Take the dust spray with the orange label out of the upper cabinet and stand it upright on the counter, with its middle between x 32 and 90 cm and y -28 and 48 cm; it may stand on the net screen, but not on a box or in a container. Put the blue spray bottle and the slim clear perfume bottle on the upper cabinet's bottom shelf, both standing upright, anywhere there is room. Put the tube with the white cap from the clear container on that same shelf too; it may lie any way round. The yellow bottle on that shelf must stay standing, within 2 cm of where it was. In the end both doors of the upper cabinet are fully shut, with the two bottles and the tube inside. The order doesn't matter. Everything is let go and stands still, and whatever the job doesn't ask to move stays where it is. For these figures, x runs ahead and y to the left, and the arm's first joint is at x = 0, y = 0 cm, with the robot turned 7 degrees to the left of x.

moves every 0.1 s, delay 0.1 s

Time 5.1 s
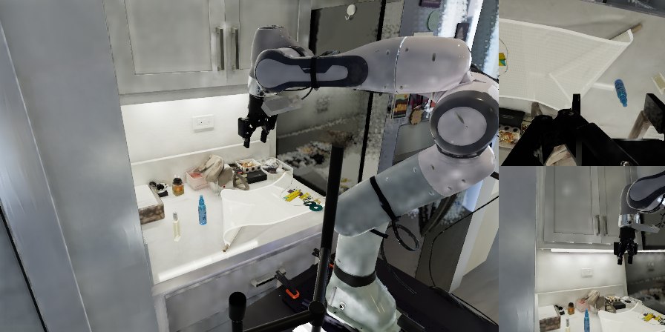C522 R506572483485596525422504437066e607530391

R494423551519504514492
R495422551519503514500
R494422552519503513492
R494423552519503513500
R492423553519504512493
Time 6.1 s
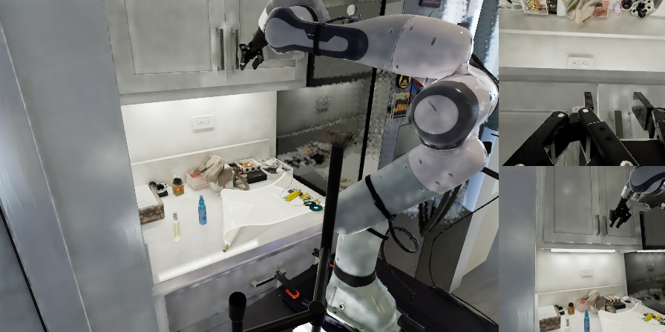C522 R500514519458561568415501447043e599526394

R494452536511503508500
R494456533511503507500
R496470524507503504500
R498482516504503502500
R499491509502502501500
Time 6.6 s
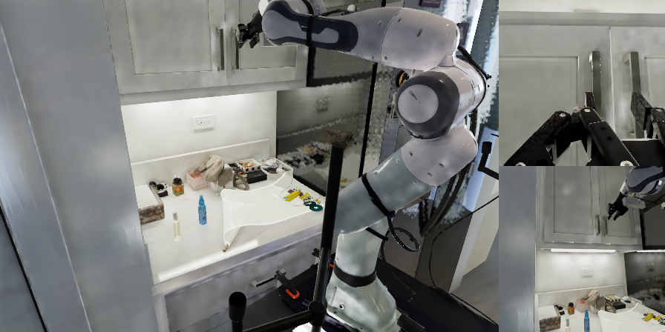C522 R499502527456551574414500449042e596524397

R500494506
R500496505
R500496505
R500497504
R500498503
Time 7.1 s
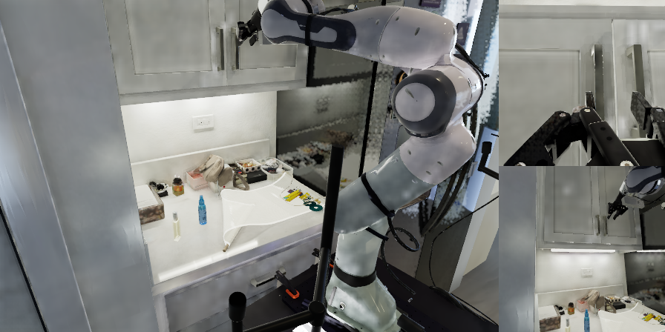C522 R499501528456550575414500450042e595524398

hold
hold
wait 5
R496506508
R492511516
R485518527500500500494
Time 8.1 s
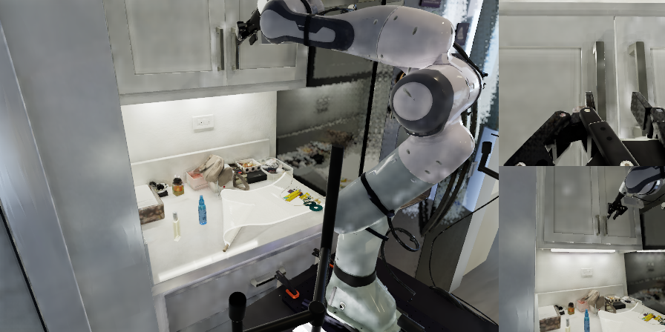C522 R498501530457550575413500450042e593523400

R481524536500500500494
R480525536500500500494
R482523534
R486517526
R490511519
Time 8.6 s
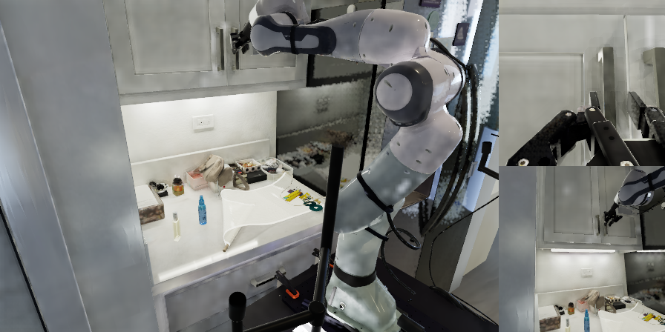C522 R492510542457550575413500450034e589520406

R494505510500500500492
R497500504500500500492
R499498501500500500495
R500498499
hold
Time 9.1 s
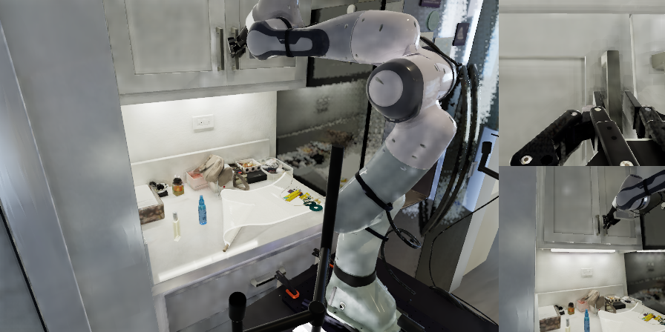C522 R490511545457550575413500450026e587520409

hold
hold
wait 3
R500500499500500500474
R500500499500500500474
R500500499500500500477
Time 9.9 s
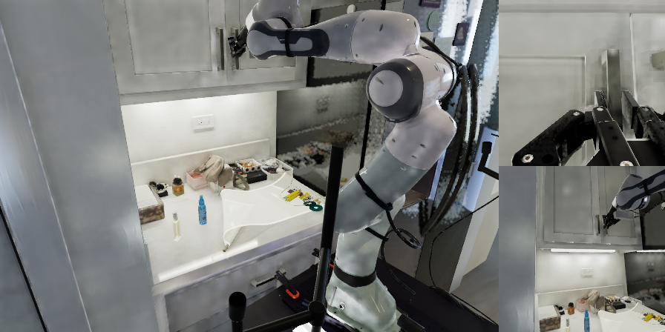C522 R490511545457550575413500450014e587520409

R500500500500500500487
R500500500500500500487
R500500500500500500487
R508500491500497500490
R515500481500495500490
R529500466500491500490
R541500452500487500490
R553500444500486500490
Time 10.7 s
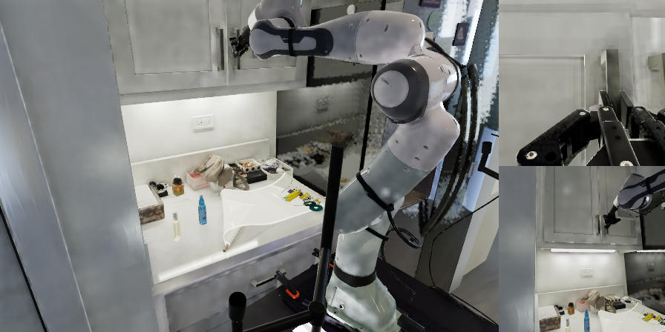C522 R493511541453550573416501446014e593522406

R561500440500486500490
R567500443500487501490
R569500447500489502490
R571500453501490502490
R572500458501492502490
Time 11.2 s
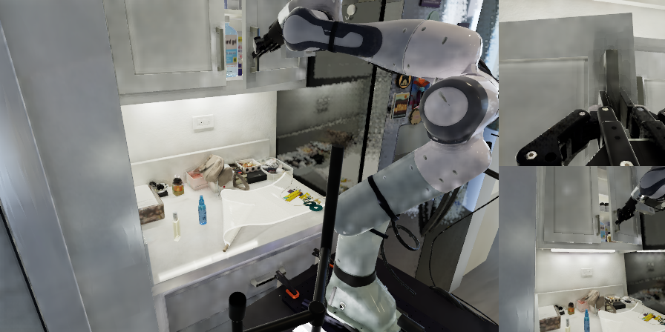C522 R513511522445552565424501435015e611531394

R573500464501493502490
R573500469502494502490
R573500475502495502490
R573500480502496502490
R573500485502498502490
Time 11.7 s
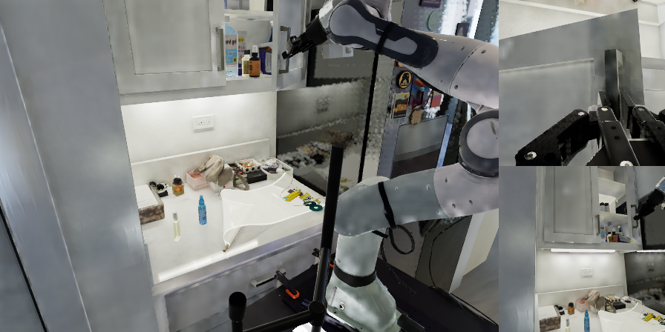C522 R538511511441552561428500430016e625545384

R573500489502500502490
R573500495502504501490
R574500499502506500490
R574500504502509499490
R574500508502509499490
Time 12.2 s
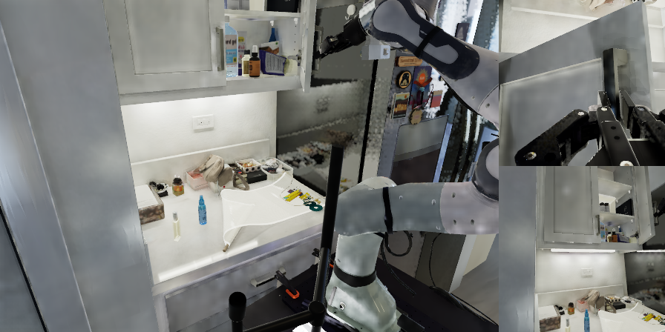C522 R564511508442550564425498434016e630555378

R571501512501510499490
R568501515501509498490
R558501516501507498490
R548501516500506498490
R534501513500504498490
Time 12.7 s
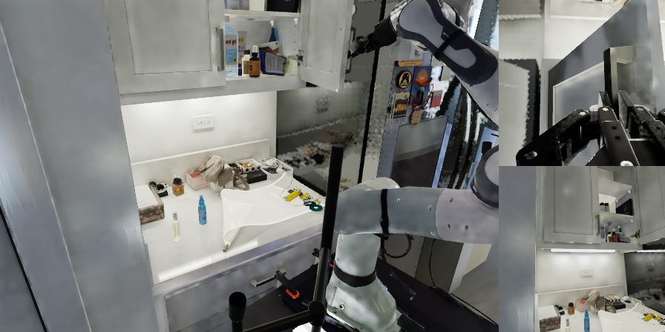C522 R588511512450549572417499444014e629558374

R525501510500502498490
R515501507
R509501505
R505501503
R503501503
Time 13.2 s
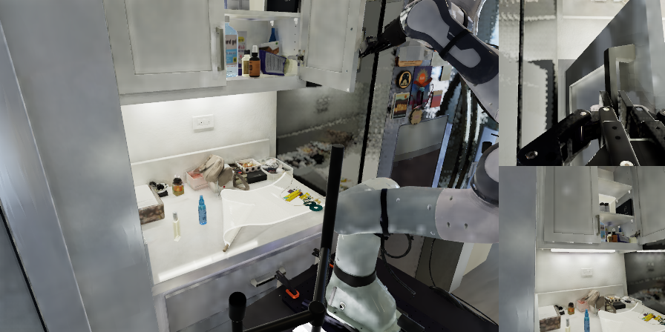C522 R593511514452548573416498446013e629558374

R502501502
R501501502
hold
R498501501
R497501500
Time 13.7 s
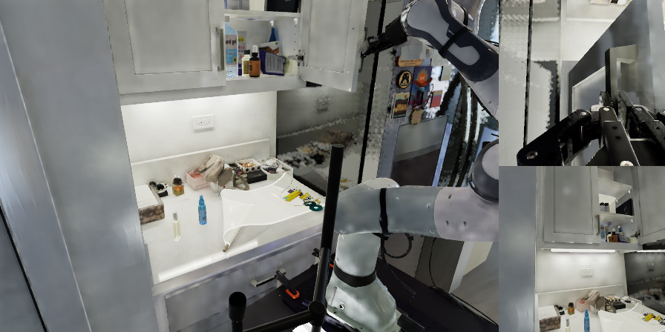C522 R595511514454550573416501446013e628557374

R496501500
R496501500
R496501500
R496501500
R496501500
R496501500499499501514
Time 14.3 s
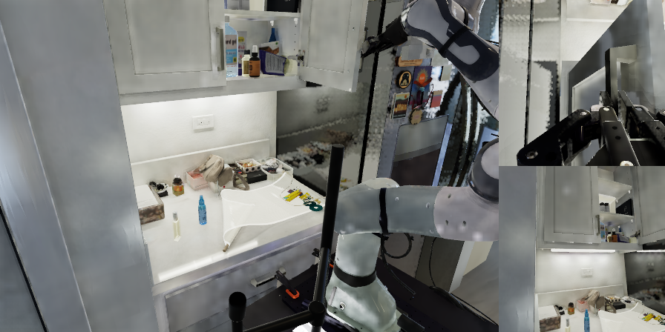C522 R595511514453550573416501446013e628556375

R496501500499499500512
R497501500499499500512
hold
R505497488
R511494476
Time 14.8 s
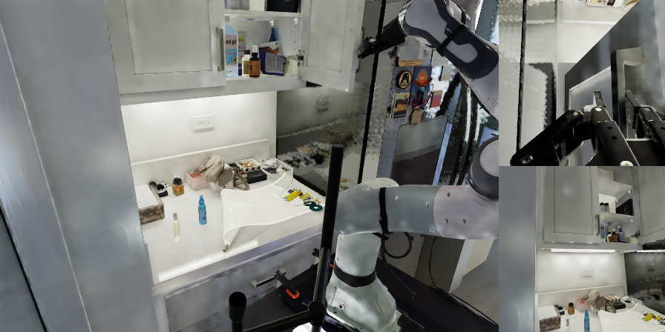C522 R593512515452551572417500445025e628556374

R514492461
R516490450
R493487443501503500509
R469486441500505500509
R444486447498507499515
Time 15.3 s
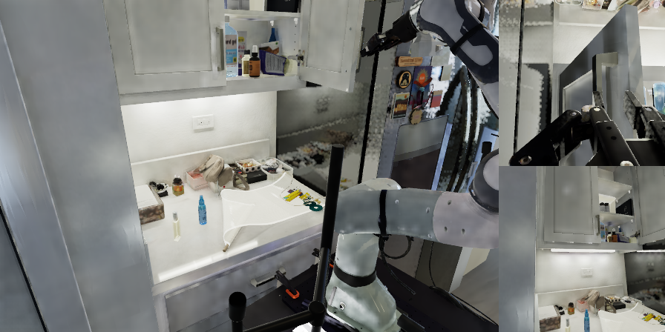C522 R592507500451551571418500443034e626559370

R430489455496508498508
R427494485495509498510
R429496511495509498500
R438497543495508498506
R444495565495508499500
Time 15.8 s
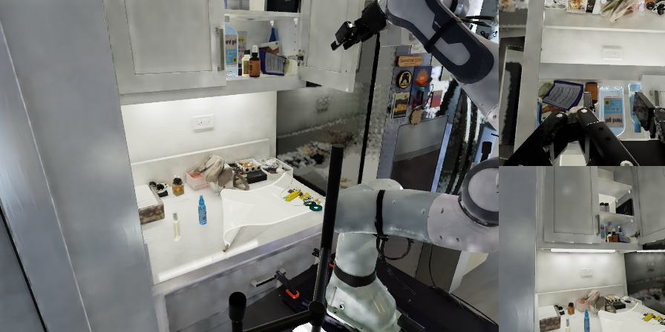C522 R564504492457556571415502448047e617554368

R449494578495507500500
R451490581496507500500
R451487580497506500500
R449484578497506500500
R448483576497506500505
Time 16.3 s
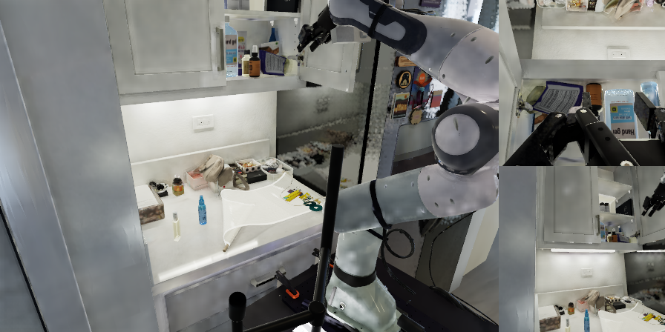C522 R545506520462562569413501451048e607535384

R447482576498506500505
R449482573498505500500
R451482571498505500500
R458482562499505501500
R463481554500505501500
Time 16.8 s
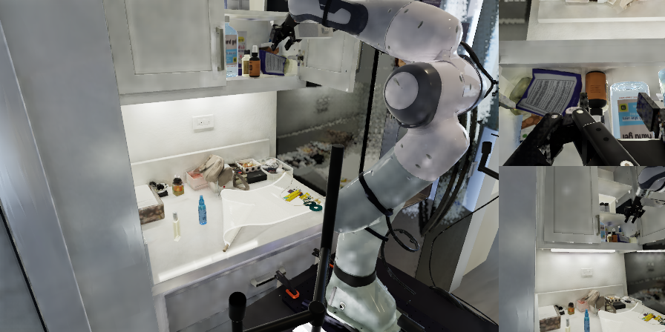C522 R527506546467567566411501455053e593522406

R470481543500504501500
R476481535501504501500
R486483521501504502500
R494485510501503502500
R499486501501503501500
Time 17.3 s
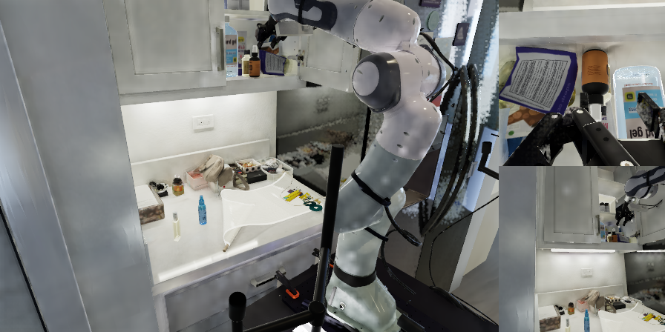C522 R517505560468568566410501456053e584518420

R502487497501503501500
R503489495500503501500
R503490495500503501500
R503493496
R502496498
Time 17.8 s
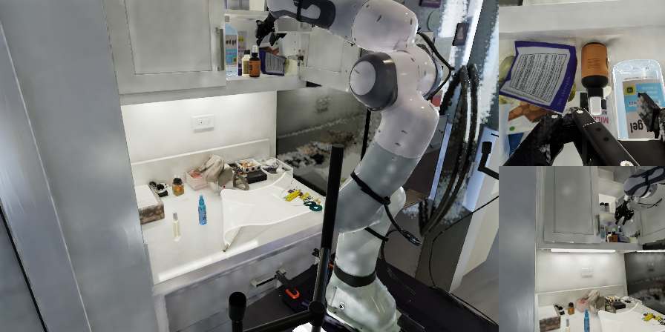C522 R517502559468567567410500457053e583518421

R502499499
R502501499
hold
hold
hold
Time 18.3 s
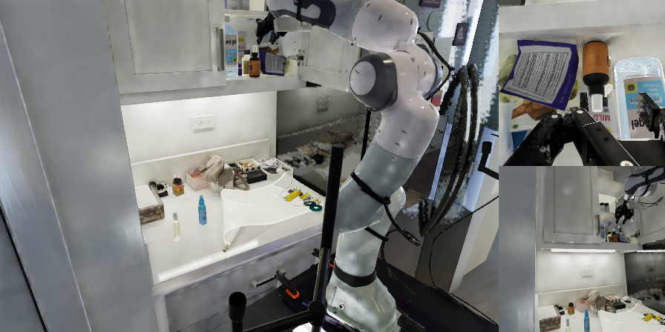C522 R518501559469567567409500458053e583518422

hold
R497504509499500499500
R493507518497500499500
R487512534495500498500
R482514548493500497500
R479515555494500497494
R477515558494500498494
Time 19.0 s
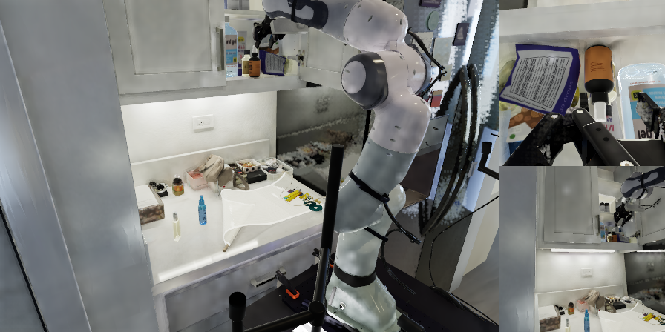C522 R515506567473572564409501460051e579519429

R477514552496499500495
R479512545
R485507534
R489504525
R494499516500498501491
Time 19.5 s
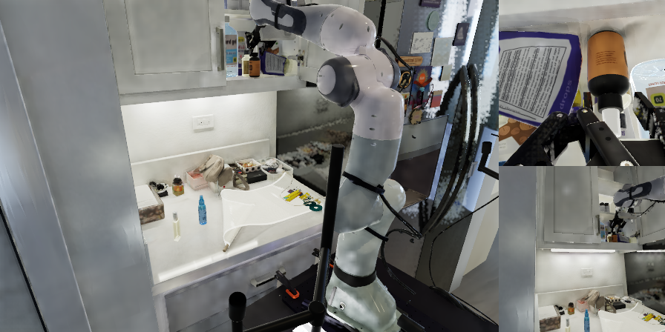C522 R509513581475575561408501461046e570521444

R497497510500497501491
R499497507500497501495
R499497505
R499498505
R499499505
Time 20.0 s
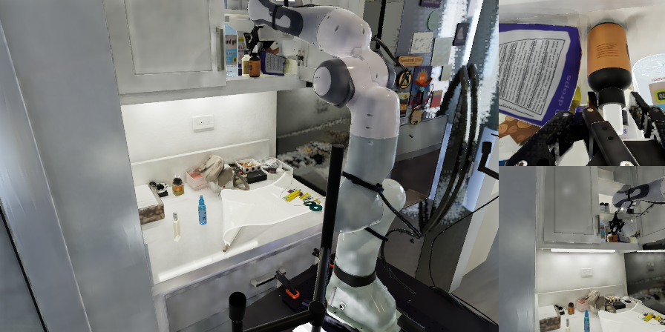C522 R508512582474575561408501460038e569522446

R500500505
R500501504
R499500502
R499500501
R499499499500500500462
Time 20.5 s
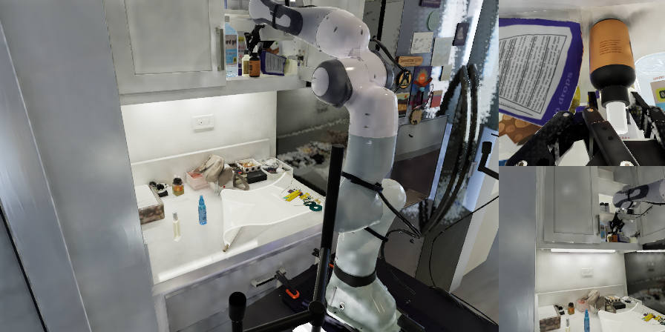C522 R508512584472575561409500458038e569522448

R500499499500500500462
R500500499500500500466
R500500499500500500473
R500500499500501500473
R500500499500501500473
R502493496
R503486493
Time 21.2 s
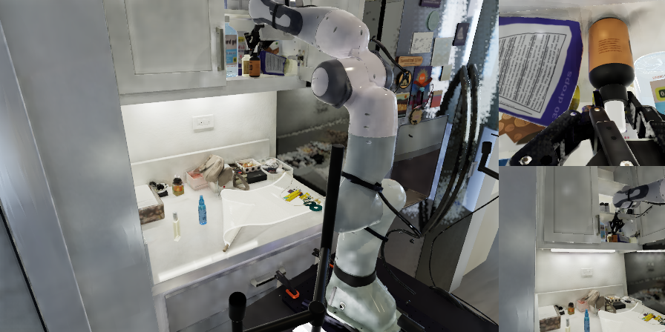C522 R508512584472575561409500458027e569522448

R506484485
R509484480
R509488479
R509492479
R507497483
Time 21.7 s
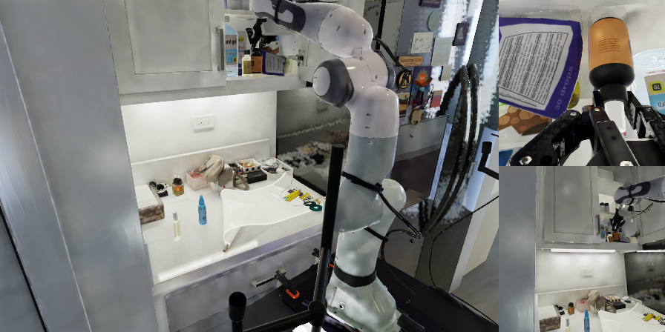C522 R510507579472575561409500458027e569522446

R505501487
R503503490
R502503492
R501502492
R501500493
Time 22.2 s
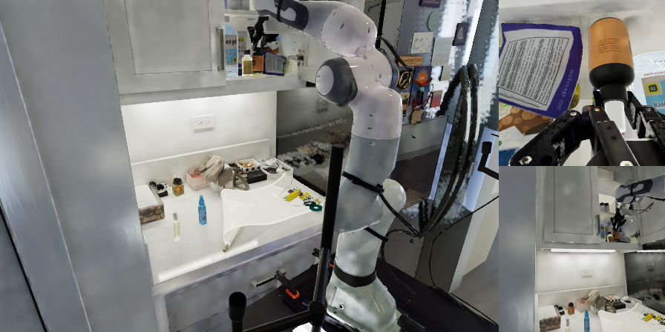C522 R511507577472575560409500458027e571521444

R501499495
R501499498
hold
R499499504
R499500504
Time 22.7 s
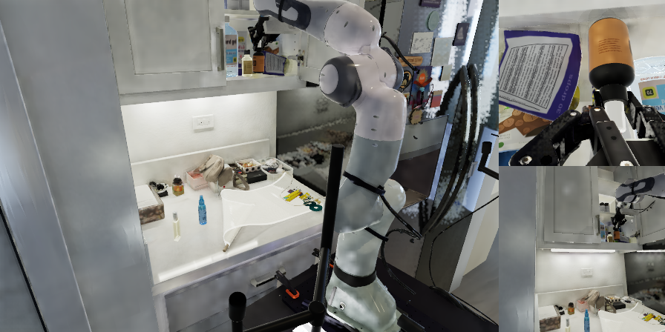C522 R511507575473575560409500459027e572520441

R499499504
R499499503
R499499502
R499499502
R499499502
R499499502
R499499502
R499499502
R499499502
R499499502
R499499502
hold
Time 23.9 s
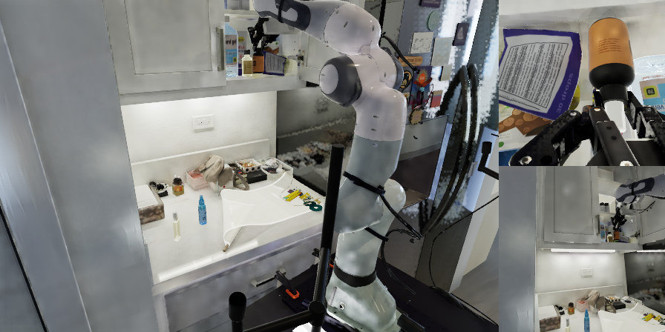C522 R511508576473575561409500459027e572520442

hold
hold
hold
hold
hold
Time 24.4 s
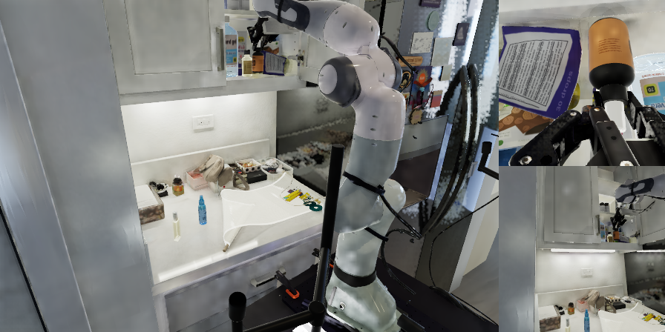C522 R511507576473574561409500459027e572520440

hold
R506501488
R511501477
R520502458
R527503440
R523517427499498500490
R517531420499496500490
R499554429499494500490
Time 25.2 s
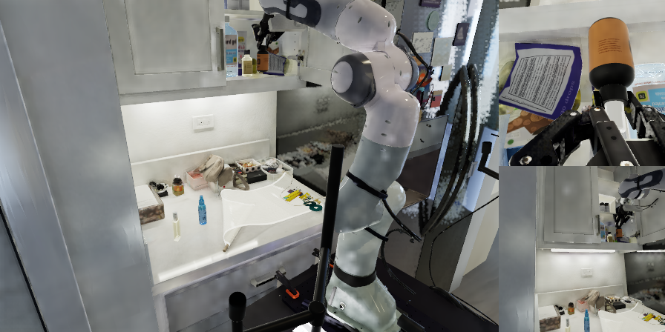C522 R516506562473575561409500459027e579519429

R484572441500493500490
R472585453500493500490
R467590461500492500490
R466589464500492500490
R467585465500492500490
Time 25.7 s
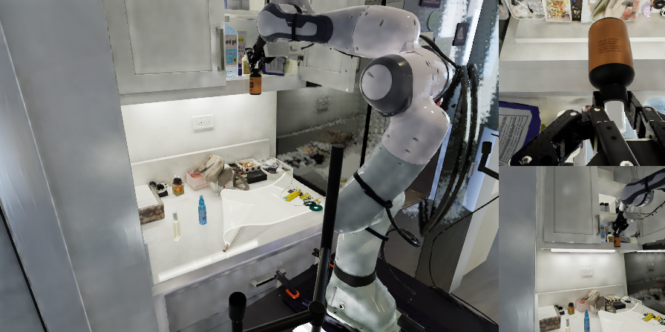C522 R504532547468576557413500450027e587519414

R468581466501492501490
R467578467501492501490
R466576470501491501490
R465575472500490502490
R462574478500489502490
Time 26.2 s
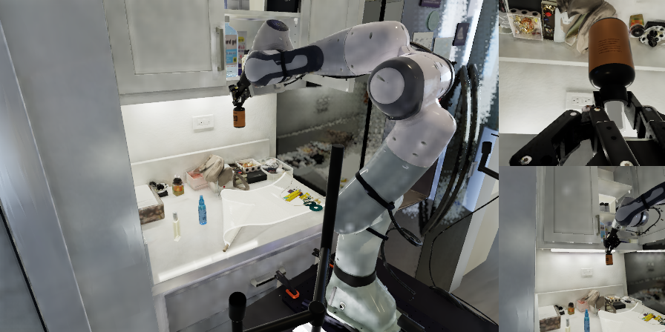C522 R488561538462576553420501441027e587519413

R459574484500488502490
R455574490500487502490
R453574494501487502490
R452573497501488502490
R452573499501489501490
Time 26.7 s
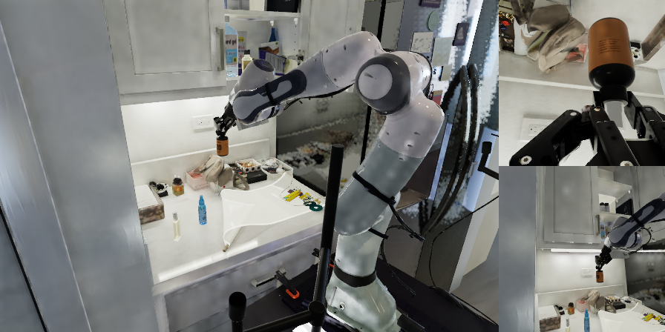C522 R470588533453575547429500429027e579519423

R453572501500491501490
R453571502501493501490
R458569505501496500490
R461567508501497500490
R468564511
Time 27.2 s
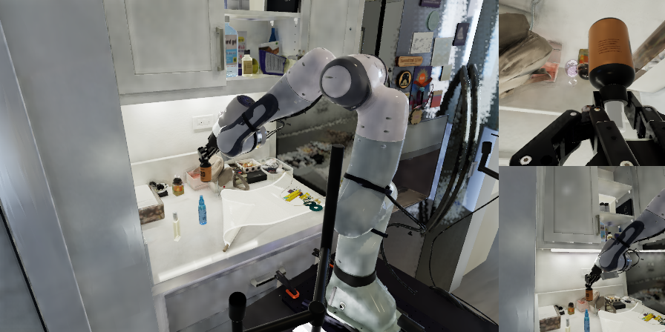C522 R453616532450575543436500423027e563522438

R474562513
R482559514
R486556514
R491547513
R494538511
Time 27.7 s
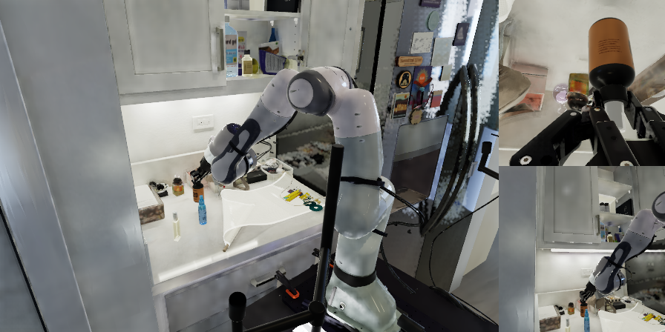C522 R446639534449575542437500423027e548529450

R497526509
R499517507
R501507505
R503503503
R505503502
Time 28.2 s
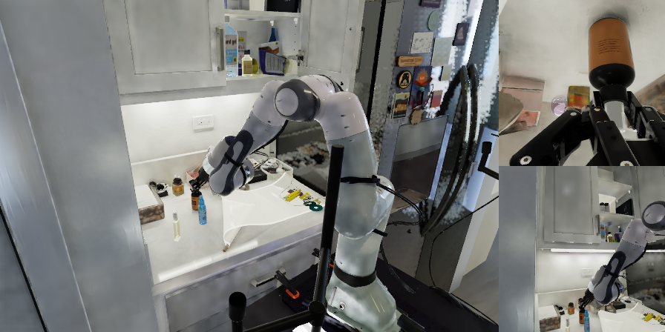C522 R444646536448574542437500423027e542534455

R506503502
R506503501
R506503501
R506503501
R505503500
R505503499
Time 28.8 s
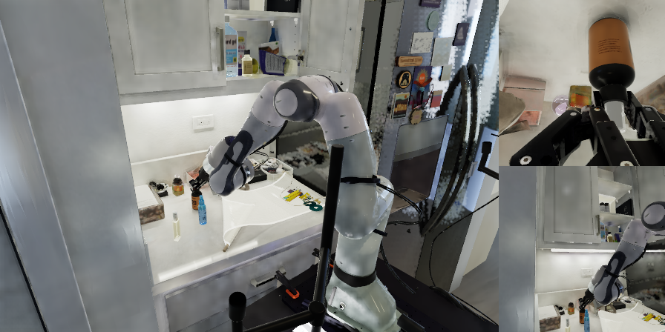C522 R444646537449574543436500423027e542534455

R504503499
R503503498
R503503498
R503503498499500500515
R503503498499500500515
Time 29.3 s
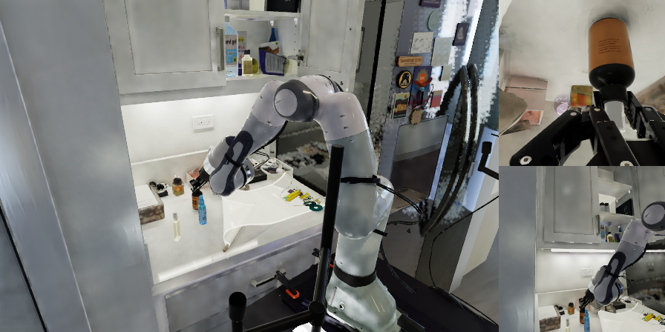C522 R444646537448574543436500423027e542534455

R503503498499500500515
R501500499500500500507
R502487497
R507477493
R516463484
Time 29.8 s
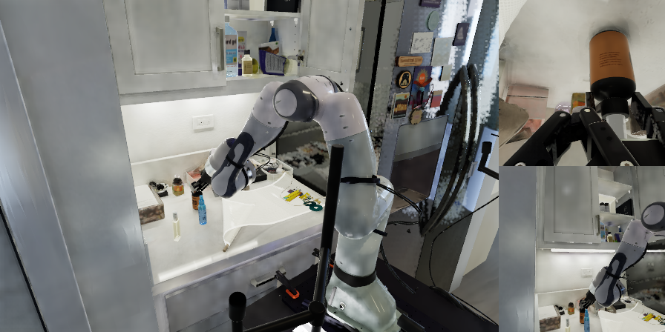C522 R446648536449575543436500423042e543533453

R524452476
R529440463502498502511
R531433452502496502511
R534445439501494501514
R537459431501493500505
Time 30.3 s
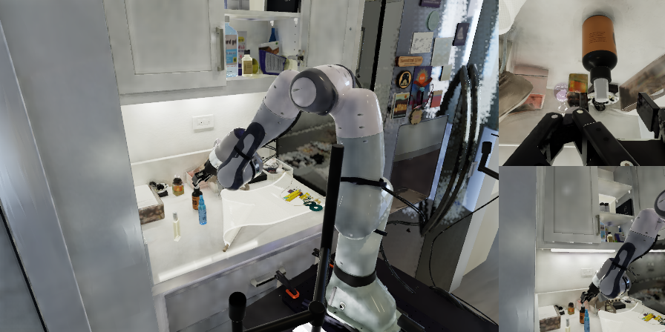C522 R452631526445571544438500422054e554526445

R537484432499493498505
R535502436499493496500
R529510448499494496500
R523511459500495497500
R516506472501497498500
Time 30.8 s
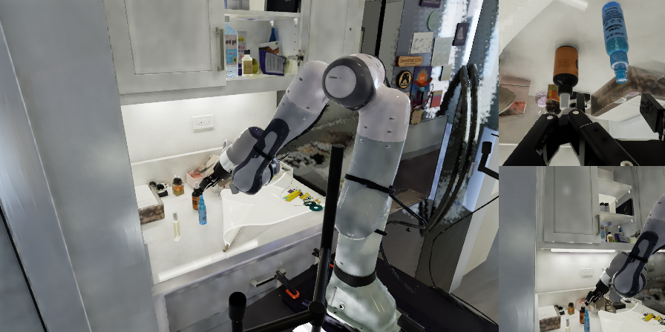C522 R462632504444574537443499417059e566520434

R512502481501498499500
R507496490
R505492497
R502490500
R501489501
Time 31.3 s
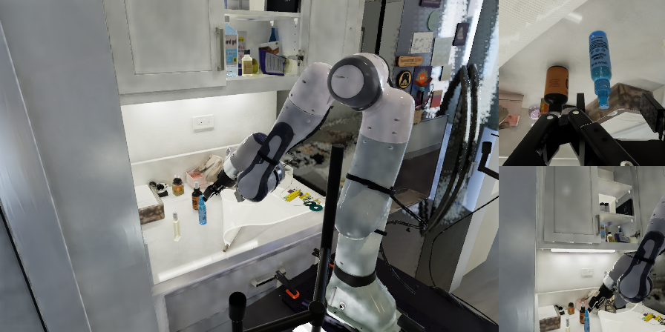C522 R465635499445576536445499417059e568519432

R501489502
R501489502
R501491501
R501494500
R501497499
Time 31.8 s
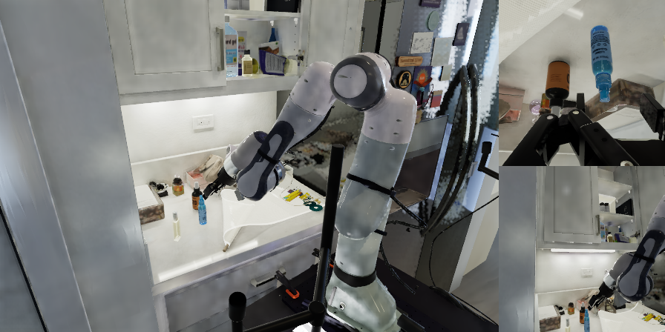C522 R465632499444574537445500417059e569519431

hold
hold
R500502501
R500502501
hold
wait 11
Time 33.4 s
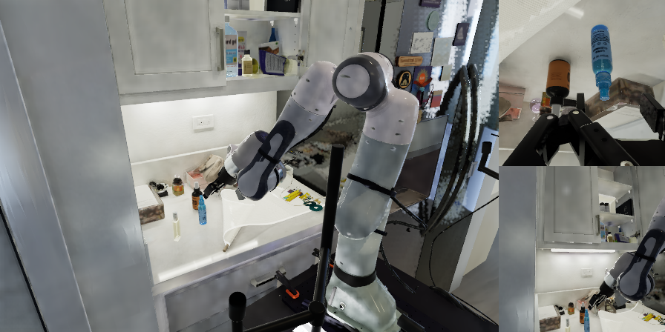C522 R465632499444574537445500417059e569519430

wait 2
R498499501
R498499501
R495507503
R492516505
R487530509500499500495
R482540512501499501495
R478544515501500501494
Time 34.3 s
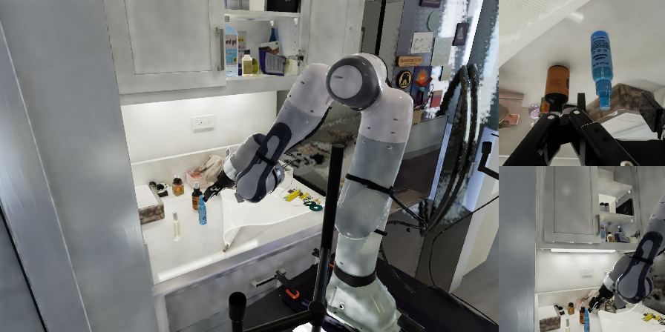C522 R464638500445575536445500416054e564521434

R475544517
R475538518
R475530518
R479521515
R484514513
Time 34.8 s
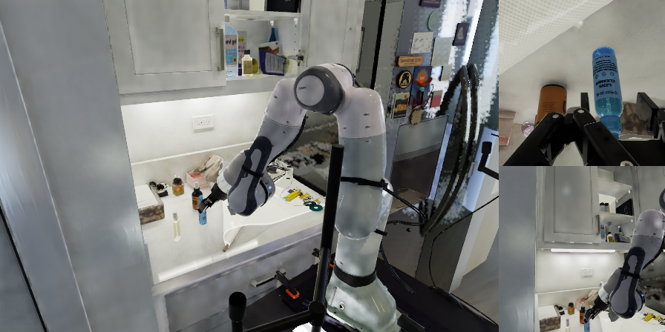C522 R456653505445576535445500416052e549527445

R489507509502500502491
R494502506502500502491
R497499504502500502494
R498498503
R499498503
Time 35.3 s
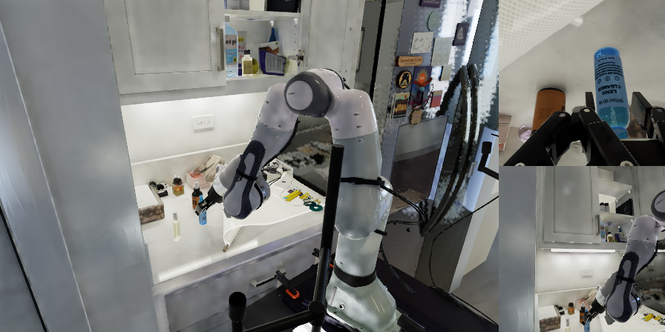C522 R454655506445576535445499416043e546529448

R499498503
R500499502
hold
hold
hold
